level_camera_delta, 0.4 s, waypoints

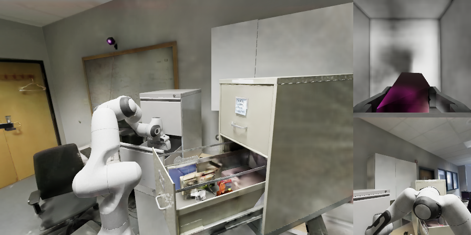R -163 559 1203, 1 100 0, 89 -1 -46, 46. Camera 783, -1 23 97, 100 5 0

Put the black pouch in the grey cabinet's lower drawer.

R504554507500500501493
